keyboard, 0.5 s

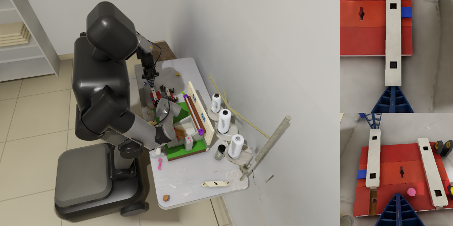R -50 1061 875, -16 69 71, 97 -1 23, 0. L -130 1066 1022, 15 87 -48, -96 0 -29, 0. Camera 1085, 0 80 59, 100 0 0

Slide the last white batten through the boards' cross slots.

L> d6 s22
